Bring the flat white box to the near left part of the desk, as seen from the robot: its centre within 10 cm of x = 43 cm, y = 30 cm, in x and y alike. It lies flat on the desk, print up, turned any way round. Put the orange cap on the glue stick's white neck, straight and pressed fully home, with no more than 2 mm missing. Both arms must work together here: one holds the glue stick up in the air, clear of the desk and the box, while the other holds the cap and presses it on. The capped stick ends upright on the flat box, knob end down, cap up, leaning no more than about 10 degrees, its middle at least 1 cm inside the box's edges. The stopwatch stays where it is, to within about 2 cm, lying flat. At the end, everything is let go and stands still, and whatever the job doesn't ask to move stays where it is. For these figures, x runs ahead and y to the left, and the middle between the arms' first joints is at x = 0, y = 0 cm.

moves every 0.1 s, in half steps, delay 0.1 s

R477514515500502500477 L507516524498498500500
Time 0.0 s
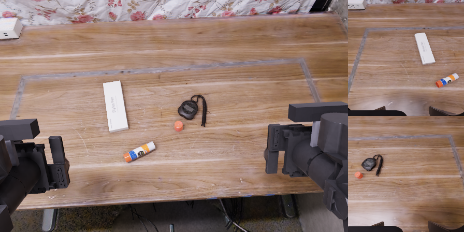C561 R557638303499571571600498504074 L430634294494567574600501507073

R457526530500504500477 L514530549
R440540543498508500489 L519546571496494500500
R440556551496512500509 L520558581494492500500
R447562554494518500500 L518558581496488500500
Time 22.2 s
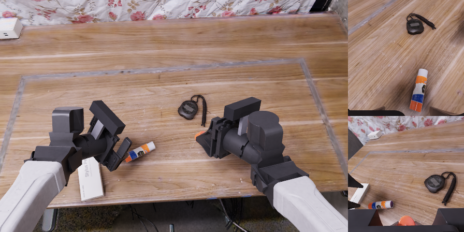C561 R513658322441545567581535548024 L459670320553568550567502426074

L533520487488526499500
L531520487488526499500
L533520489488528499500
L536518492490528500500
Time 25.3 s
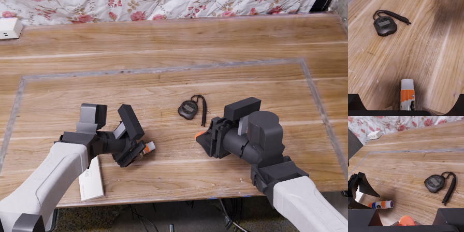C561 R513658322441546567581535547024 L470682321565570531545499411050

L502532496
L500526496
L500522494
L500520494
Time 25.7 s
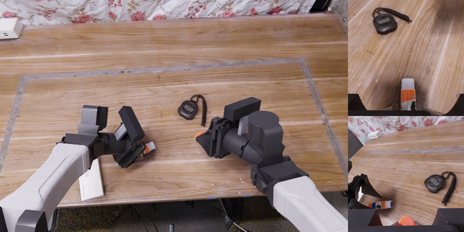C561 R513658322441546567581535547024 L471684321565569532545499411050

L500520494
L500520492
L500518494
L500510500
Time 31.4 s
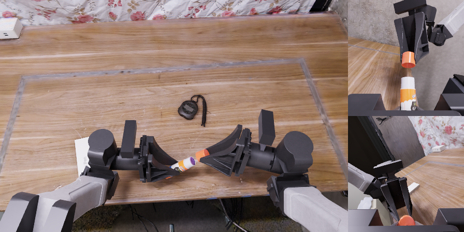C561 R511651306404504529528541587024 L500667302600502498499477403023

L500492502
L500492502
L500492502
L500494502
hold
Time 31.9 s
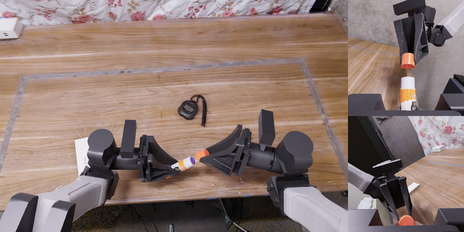C561 R511651306404504529528541587024 L500666302600502498499477403023

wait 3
R498504500498500500490
R498508500
R496510500496498500490
R492510498
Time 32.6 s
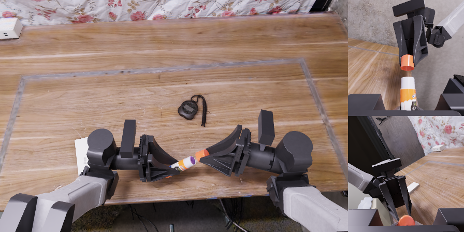C561 R511652306404504529528542586024 L500665302600502498499478403023

R490508498
R490506498498496500490
R490506498
R490506500498498500490
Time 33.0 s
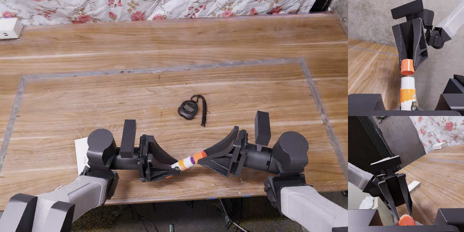C561 R510654305404505528527544586024 L500665302600502498499478403023

R490504500498496500490
R490504500
R492504502
R490504502498496500490
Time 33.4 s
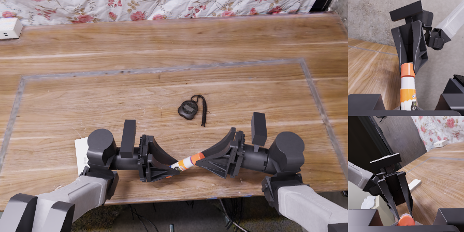C561 R509655305404505527526545585024 L500665302600502498499477403023

R486508499500498500490
R484510497
R486512497
R490512498502502498490
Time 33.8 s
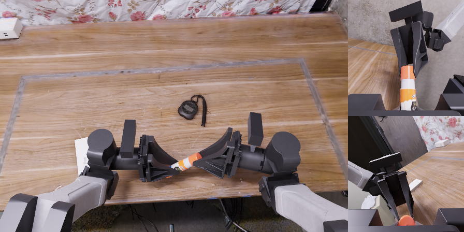C561 R506656305404505526525545586024 L500666302600502499499477403023

R488512495
R488512495
R484514493504502496490
R482518491504502496490
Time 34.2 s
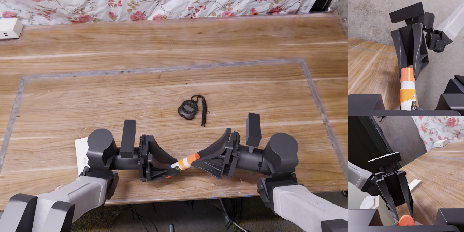C561 R506657305404505527527544586024 L500666302600502499500477403023

R482518491504502496490
R488514491
R488514491
R490514490 L504500498
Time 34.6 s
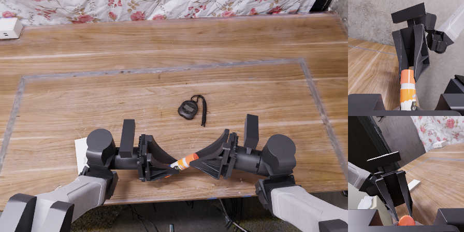C561 R505657305404505528528543586024 L499666302600502500500477403023

R490514490
R490514490 L504500498
R500500500500500500490
hold
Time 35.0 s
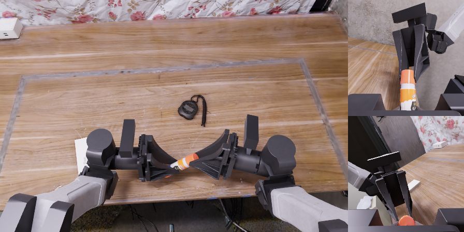C561 R505657305404505529528542586024 L499666302600502500500477403023

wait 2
R488510489496496500490 L512488499504502500490
R477522479490492500490 L520478499510504498490
R470534467484488497490 L530462499516506497490
R462548454478486497490 L538446500524506495490
R459560444470482497490 L546430502530508493490
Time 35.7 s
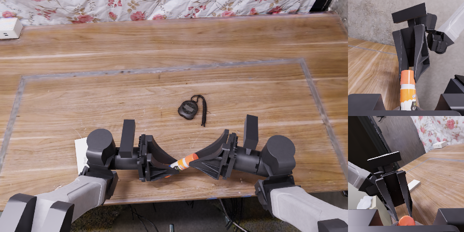C561 R505657305404505529528542586024 L499666302600502500500477403023

R453570432462480496490 L552416502536510492490
R449578424458476494490 L556404501543512490490
R448584414452474494490 L562392501549514488490
R454580418454476494490 L558390503551512488490
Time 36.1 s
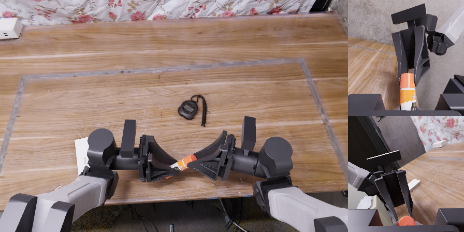C561 R504658305404505529528543586024 L500666302600502499500476403023

R456578418454476494490 L558392503551512488490
R456578418454476494490 L558390503551512488490
R456578418454476494490 L558390503551512488490
R463562434464480494490 L550408502543510490490
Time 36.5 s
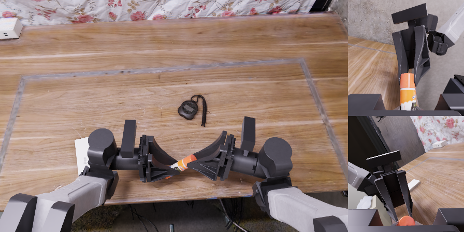C561 R504659305405505529529543586024 L500666302600503499500476403023

R470548449472482495490 L542424502532508491490
R476534463480486497490 L534442502524506493490
R481520475488490497490 L526458501516504497490
R481520475488490497490 L526458501516504497490
R489512483492492498490 L518468501512504497490
R496504490494494498490 L512478503508502498490
R500498494498496498490 L508484502506500498490
R504494498500498498490 L504490504504500498490
R506492500 L502494504502498500490
R508492500 L502494504
R512488505502500500490 L498498504
R514484507 L494502504500498500490
R518480509504502500490 L492504504
R520478511 L488508503498496500490
R520478509 L488508503
R518478509 L488508501
R518478511 L488508503
R518478511 L488508503
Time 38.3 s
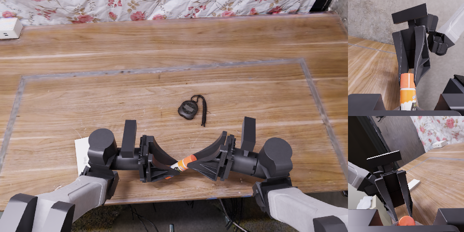C561 R504659305404505529528543586024 L500666302600503499500476403023

R518478511 L488508503
R518478511 L488508503
R516480511 L488508503
R514482509506504500490 L490510502
R514484511506504500490 L488510501
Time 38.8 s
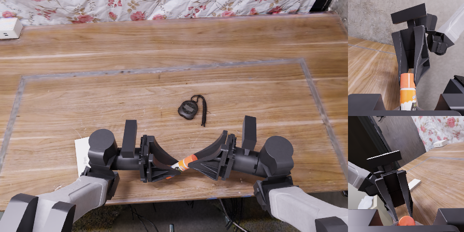C561 R504658305404505528528543586024 L500666302600502499500476403023

R512484509506504500490 L488512499
R512486511506504500490 L488512499
R512486511506504500490 L488512501
R512484511506504500490 L488512501
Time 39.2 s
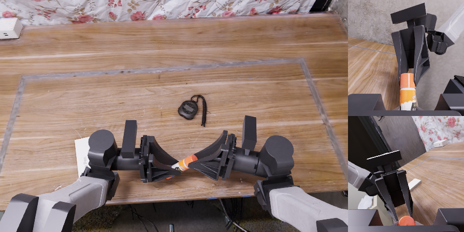C561 R504658305404506528528543586024 L500666301600502499500476403023

R512484511506504500490 L488512501
R504492506504502500490 L494506502498500502532
R498500500500500500490 L502502502500500500532
L482498503500494500530
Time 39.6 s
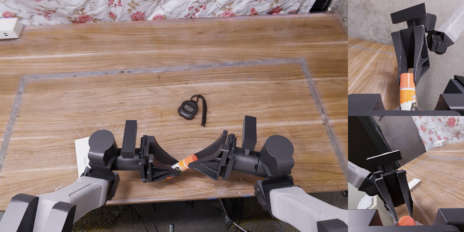C561 R505658305405506529529543586024 L500666301600502499500477403045

R492498496 L462494506498488500510
R488498495 L436490507498482502500
R488498495 L419476512502476500500
R476492495 L415466522504474500500
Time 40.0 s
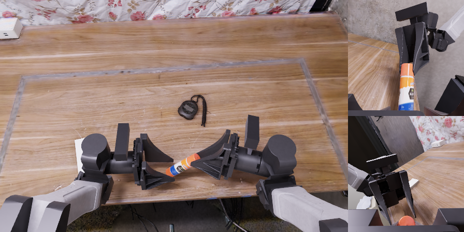C561 R506658305405506530529543585024 L492667302600503507507474404056

R466486494 L417468530502472502500
R458482494 L418474536498472502500
R462482492 L445482523496480502500
R454484494502500494490 L445488527492480502500
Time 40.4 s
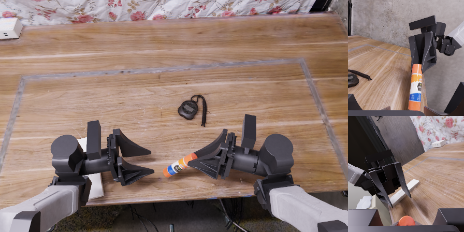C561 R503657305405506529529543586024 L480662306598502519519477405056

R450486496503502488490 L442492533488478503500
R438488495503502484490 L428488545486474503500
R452494496503500488490 L440484543490478504500
R446504496501502482490 L438476547492476504500
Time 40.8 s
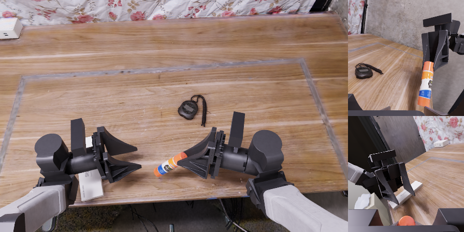C561 R495653304405510528530539587024 L470663310595504530529471409056

R436512495499504474490 L434472547492476504500
R418508492503506468490 L420468550492472504500
R434502491503504474490 L434472543494476504500
R440508493503506472490 L432472539494476504500
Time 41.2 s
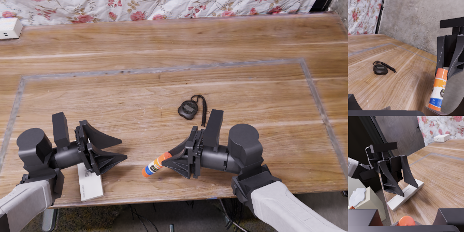C561 R484652303406520528533533588024 L459661315592506540540468414056

R442516497501508468490 L430472535492476504500
R430514497504508464490 L418468538492472504500
R440514491503504472490 L428470533494476504500
R440524489499504470490 L429468527494476504500
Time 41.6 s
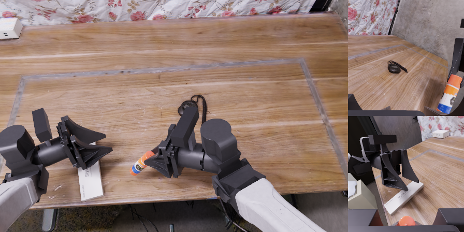C561 R474649303410530531538524589024 L449659319586508550549464420056

R440538493498508466490 L427470525492476504500
R428538497498508460490 L413466524490472504500
R440540491497506468490 L427468521494476506500
R442546489496506466490 L427468517494476506500
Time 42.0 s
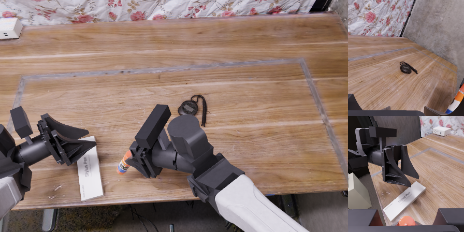C561 R463647303415540534543516589024 L437657322580510559558461428056

R446552492496508462490 L425468511492476504500
R432548497498508458490 L413466510490474504500
R446546490498504466490 L425468511492478504500
R445548483498504466490 L424466504492478504500
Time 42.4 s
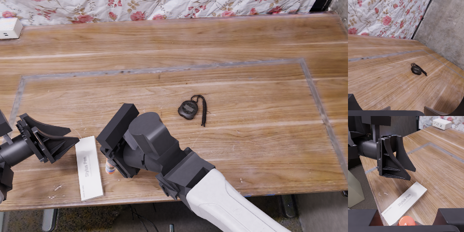C561 R453647303422550536546509588024 L426655323573513567565458437056

R443554485498506462490 L426466499490476504500
R432554493500506460490 L418464496490474504500
R445552487498504466490 L428466497492478504500
R457564480495502472490 L438466495492480504500
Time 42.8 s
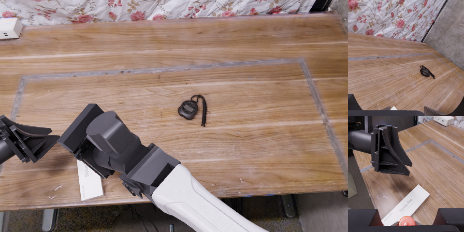C561 R444647303428558539549502587024 L417653322567515573570456444056

R471572485495504476490 L450470494492484504500
R468574489495502480490 L454472492492484504500
R470570491497502482490 L454470494494486506500
R467562484497500486490 L460470494496488506500
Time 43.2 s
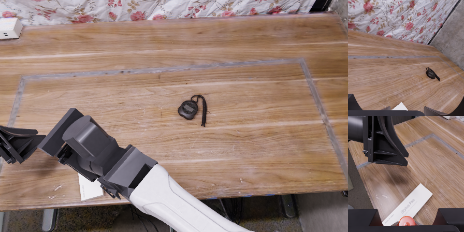C561 R440652303435564540550498586024 L409652321561518577574453452056

R467552482496500490490 L466470496498490506500
R467546484498498492490 L472472497498490506500
R469546487498500492490 L472474495498490504500
R469548487498500492490 L472472497498490506500
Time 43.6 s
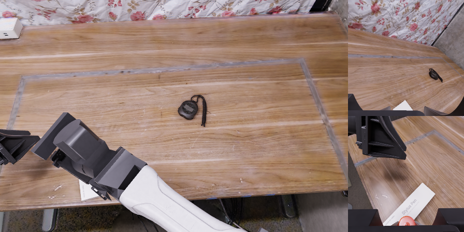C561 R437654303436565540550496586024 L405651320559519579576452455056

R467550484496500492490 L470468497498490506500
R473548485496498492490 L476468499498492506500
R477546485496498494490 L482470499500494506500
R483544485496500494490 L486474499500494506500
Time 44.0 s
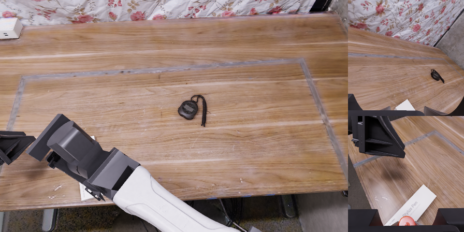C561 R435655302436566540550495587024 L403650319557520580576452457056

R483542485496500494490 L488476499500494506500
R483542485496500494490 L488476499500494506500
R483542485496498494490 L488474499500496506500
R485538485496498496490 L490476500502496504500
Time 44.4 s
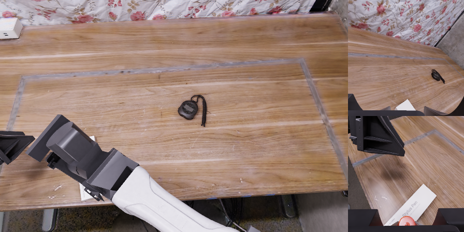C561 R435657302438567540550494587024 L403649319556521580577452458056

R488522489 L492484500
R494506498
R500498502 L500506500
R500496504 L502508500
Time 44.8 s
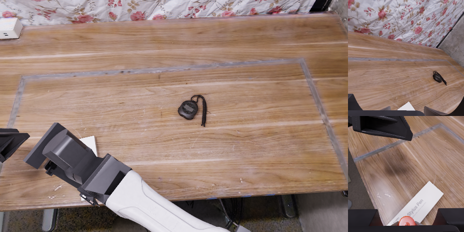C561 R433661300438569538549495587024 L401646319555521581579455459056

R500498504 L502508500
R500498504 L502506500
R500498504 L502506500
R500498504 L502506500
R500498504 L502506500
L502506500
L502506500
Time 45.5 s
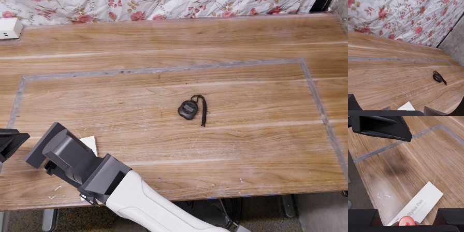C561 R433660300438568539549495587024 L401646319554521581579455459056

L502506500
L502506500
L502506500
L502506500
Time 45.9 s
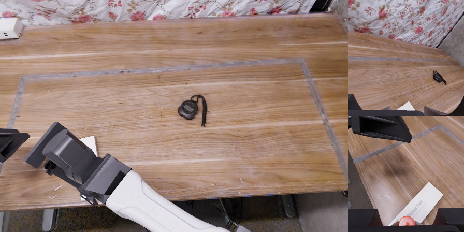C561 R433661300438568539549495587024 L401646319554521581579454459056

L502506500
L500506500
L500506500
L500506500
R500502500498500500490 L500506500
R502508500 L500506500
R500508500 L500506500
R500514500498500498490 L502506500
R500516502496500498490 L502504500
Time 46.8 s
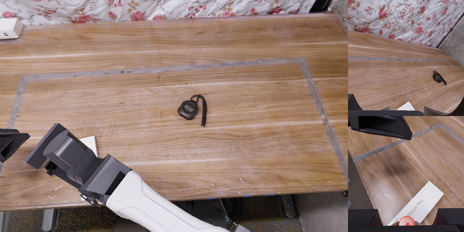C561 R433662300438568539549495587024 L401647319554521581579454459056

R500514502
R500520502
R498526502496500496490
R498526502
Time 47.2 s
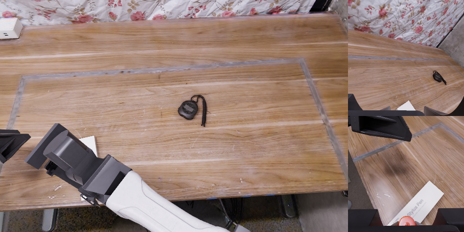C561 R433662300438569539549495587024 L402647319554521581579454459056

R498530504496500496490
R498534504496500494490
R498528504496500496490
R498522504
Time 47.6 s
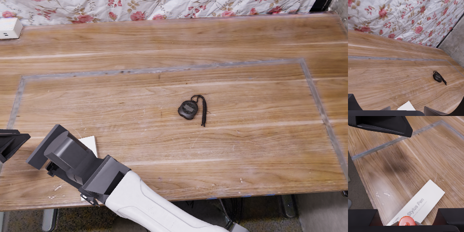C561 R433664300439570538549495587024 L402647319554521581579454459056

R498516504
R498512504
R498512504
R498510504
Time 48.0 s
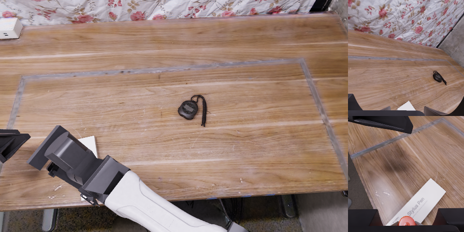C561 R433666300440570538549495587024 L402647319554521581579454459056

R498508504
R500506502
R500506500
R502506500
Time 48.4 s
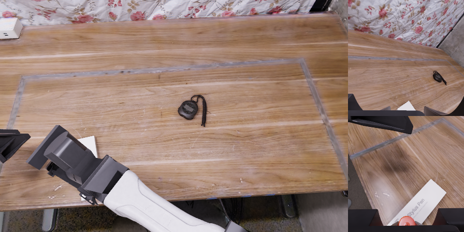C561 R432666301439570538549495587024 L402647319554521581579454459056

R504506498
R504506498
R504506498
R504506498
R504506498
R504506498
R504506498
R504506498
R504506498
R500500500500500500490
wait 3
R500500500500500500533
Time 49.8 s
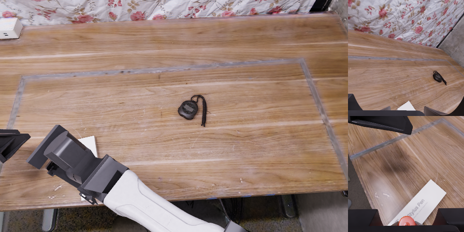C561 R432666301439570538549495587024 L402647319554521581579454459056

R500500500500500500533
R500500500500500500525
R498494498
R498490498
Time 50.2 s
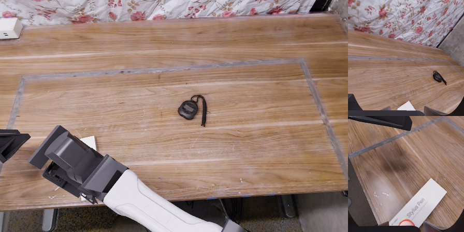C561 R432667301440571538549496587057 L402647319554521581579454459056

R498490500
R498490498
R498490498
R498490498
R498490498
R508474492
R519460487
R537440478
R551416470
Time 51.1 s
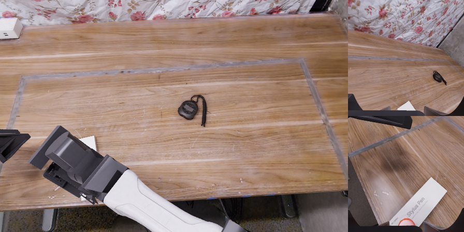C561 R434667300441572537549496587056 L402647319554521581579454459056

R567406473504502504500
R577408480506504506500
R587426482504506504500
R566452491
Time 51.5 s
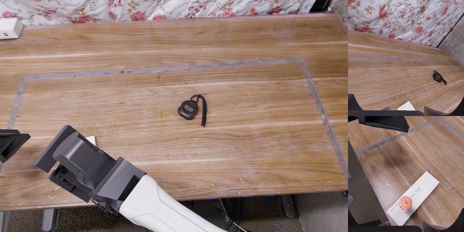C561 R443657296441571538550496586056 L402647319554521581579454459056

R564464491
R571468487502504502500
R581464482
R565456489506502504500
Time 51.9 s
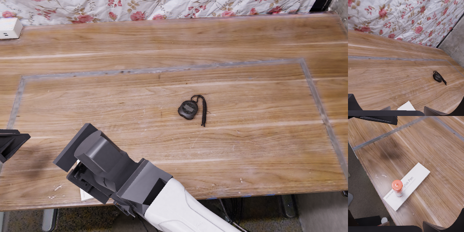C561 R455654294443572539554496584056 L402647319554521581579454459056

R552450492506502506500
R547460490506500504500
R547474486
R545480488
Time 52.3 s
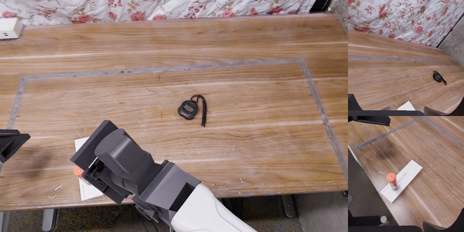C561 R463648293443571542556496582056 L402647319554521581579454459056

R539480490
R530480491
R529480489504498500500
R527482489
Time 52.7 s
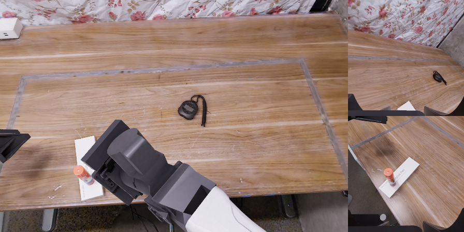C561 R467646293443571542557496582056 L402647319554521581579454459056

R529484489
R530484491
R526484493
R518486493
